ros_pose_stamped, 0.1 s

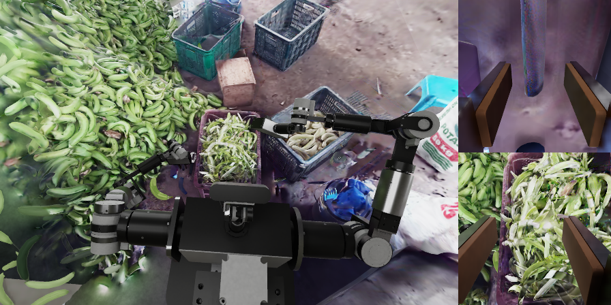R 497 -71 556, 50 46 -74, 3 -86 -51, 40. L 533 346 22, 0 -7 -100, 7 -99 7, 33. Camera -198 18 1527, 50 2 -87, 6 -100 1
right_pose: {position: {x: 0.4967, y: -0.0706, z: 0.5563}, orientation: {x: -0.930, y: 0.055, z: -0.253, w: 0.260}}
right_gripper: {position: 0.0399}
left_pose: {position: {x: 0.5334, y: 0.3463, z: 0.0220}, orientation: {x: 0.999, y: 0.036, z: -0.002, w: 0.036}}
left_gripper: {position: 0.0328}

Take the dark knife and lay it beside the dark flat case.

right_pose: {position: {x: 0.4967, y: -0.0706, z: 0.5560}, orientation: {x: -0.930, y: 0.054, z: -0.253, w: 0.260}}
right_gripper: {position: 0.0402}
left_pose: {position: {x: 0.5333, y: 0.3464, z: 0.0219}, orientation: {x: 0.999, y: 0.036, z: -0.001, w: 0.036}}
left_gripper: {position: 0.0327}
